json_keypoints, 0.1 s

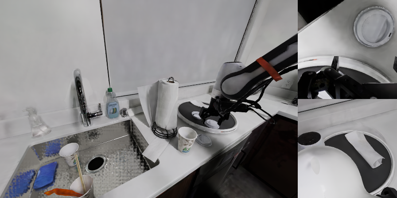R 466 14 96, 0 0 -100, 46 89 0, 88. Camera 143 555 473, 83 -36 -42, -38 -92 5
{"arm": {"points": [466.4, 14.3, 215.5, 441.5, -33.4, 95.5, 491.2, 62.0, 95.5]}}

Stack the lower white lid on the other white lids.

{"arm": {"points": [502.6, -62.7, 215.6, 477.6, -110.6, 95.7, 526.6, -14.8, 95.6]}}
